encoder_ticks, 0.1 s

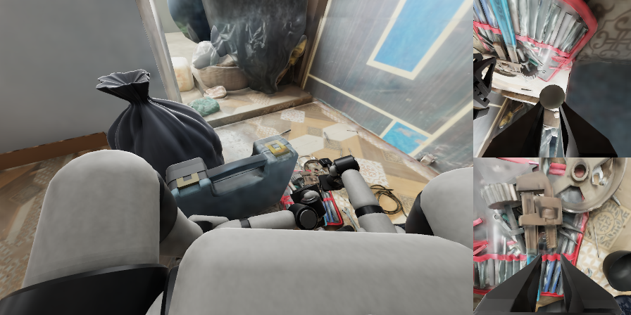R joints 2 23 3 -101 -13 76 -33, 489 -336 84, 26 -1 -96, 13 -99 5, 28. L joints -5 1 -73 -91 -121 11 -81, 411 -181 147, 62 2 -78, -32 92 -24, 21. Torso joints 11. Base. Camera 60 60 733, 69 2 -73, 3 -100 0
2071,2312,2084,894,1903,2909,1671,28,1992,2056,1216,1016,673,2168,1128,21,11,0,0,2048

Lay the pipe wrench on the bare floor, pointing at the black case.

2067,2306,2085,909,1901,2897,1675,29,1992,2056,1216,1016,673,2168,1128,0,11,0,0,2048
